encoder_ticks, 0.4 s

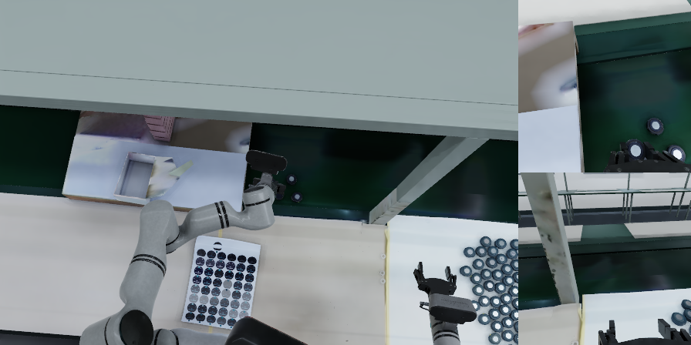R joints -3 120 -61 -96 -126 -62 128, 421 -329 118, 79 21 -58, 26 -97 1, 64. L joints -57 -104 124 64 146 72 -244, 476 147 60, 41 7 -91, 17 -99 0, 28. Camera 112 18 1459, 26 12 -96, 41 -91 0
2017,3412,1355,958,611,1338,3509,64,1405,866,3453,2781,3713,2870,-723,28

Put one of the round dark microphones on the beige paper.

2017,3412,1355,958,611,1338,3509,64,1427,858,3472,2857,3741,2910,-778,18
